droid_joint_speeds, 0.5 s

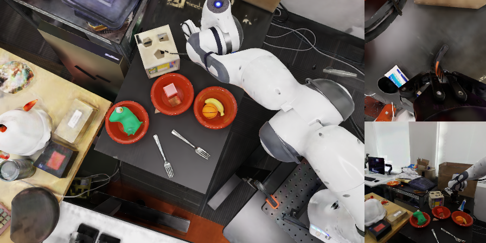R joints -7 87 -20 -51 27 136 88, 693 -235 23, 1 -1 -100, 89 -46 1, 15. Camera 482 174 1144, 7 -8 -99, -75 -67 1

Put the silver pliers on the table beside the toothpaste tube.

[0.00, 0.00, 0.01, 0.00, 0.00, 0.01, 0.00, 1.00]
